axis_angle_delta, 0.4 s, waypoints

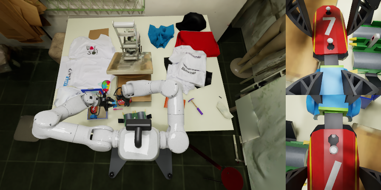R 317 144 182, -8 29 -95, 95 30 1, 64. L 291 230 202, 15 -59 -80, -97 -25 0, 30. Camera -15 -31 1343, 32 2 -95, 2 -100 -1

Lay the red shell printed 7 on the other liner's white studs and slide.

right position: -0.1 0.2 0.0; rotation: -0.34 0.08 -0.94 0.1; gripper: 6.4
left position: 0.0 0.0 0.0; gripper: 0.0
